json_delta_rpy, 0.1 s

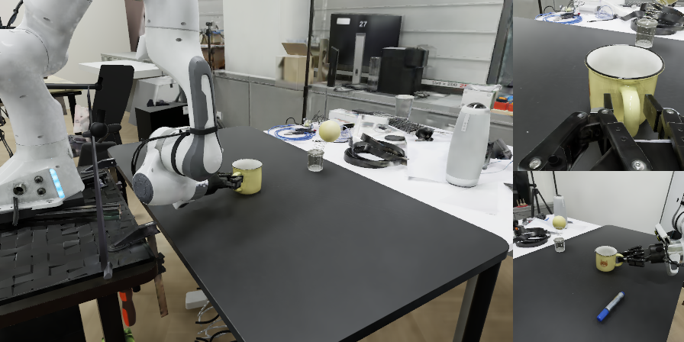R 466 -91 63, 86 43 -25, 45 -89 0, 38. Camera 20 -1013 492, 46 81 -37, 87 -49 -1

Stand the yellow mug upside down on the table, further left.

{"arm": {"grip": 0.38}}
